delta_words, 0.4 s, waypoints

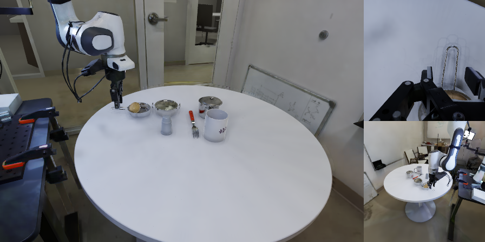R -249 408 771, -3 100 0, -7 0 100, 50. Camera 455, 2 53 85, 100 -4 0

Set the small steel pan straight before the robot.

R right 9 down 23 away 5 tipright 1 open 1
